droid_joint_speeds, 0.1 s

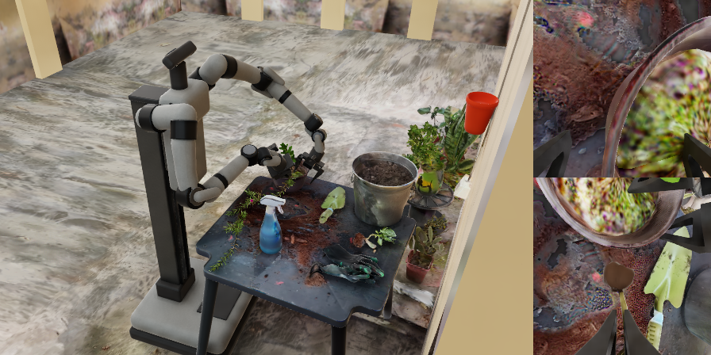R joints -14 23 -64 -124 -60 32 -63, 354 143 164, 25 51 -82, 76 42 49, 6. L joints -44 52 -60 -71 5 -2 -78, 384 276 81, -38 -32 -87, -93 12 36, 81. Camera 807 -1468 1299, -26 78 -56, 95 32 0

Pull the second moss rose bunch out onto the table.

[0.41, -0.05, 0.45, 0.41, 0.39, -0.23, 0.35, 0.96, 0.00, 0.01, 0.00, 0.00, 0.00, -0.01, 0.00, 0.11]
